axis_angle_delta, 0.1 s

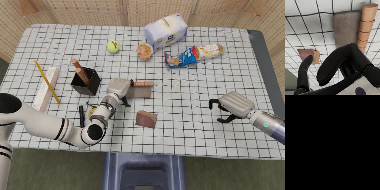R 302 -293 120, -22 46 -86, 90 43 0, 44, tips -8 87 125, -20 125 145, -22 77 84, -37 81 73, -51 82 59. L 400 72 69, -5 -45 -89, 99 -12 0, 95, tips 0 66 142, 12 153 148, 16 79 82, 31 83 70, 47 86 60. Camera 142 7 739, 36 1 -93, 1 -100 -1

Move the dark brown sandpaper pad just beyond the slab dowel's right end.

right position: 0.0 0.0 0.0; gripper: 5.0; thumb: 0.0 0.1 -0.1; index: 0.0 0.0 0.0
left position: -2.4 -0.5 -0.3; rotation: 0.52 0.01 -0.85 2.8; gripper: 10.1; thumb: 0.0 0.0 0.0; index: 0.0 0.0 0.0
